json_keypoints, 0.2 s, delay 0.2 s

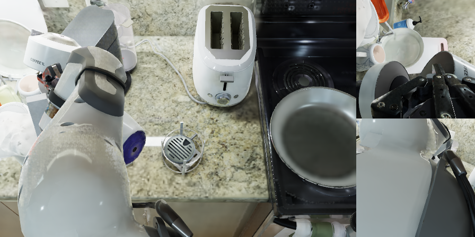R 671 240 330, 69 66 -31, 41 0 91, 0. Camera 138 -52 1047, 50 -2 -87, -3 -100 0
{"arm": {"points": [588.2, 161.1, 366.7, 666.5, 240.1, 320.8, 674.7, 240.1, 339.1]}}

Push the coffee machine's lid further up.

{"arm": {"points": [588.4, 153.8, 387.1, 666.7, 231.9, 339.7, 674.9, 232.3, 357.9]}}
